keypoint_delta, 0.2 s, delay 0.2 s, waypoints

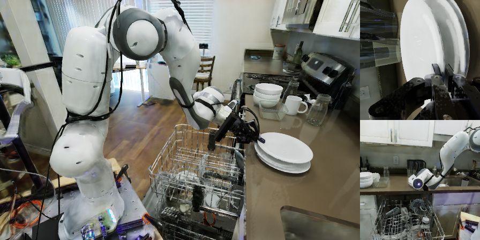R 351 432 610, 83 39 -40, -35 92 17, 7. Camera 484, 1 48 88, 100 -2 0

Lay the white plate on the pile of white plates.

R497499499496509501501495499
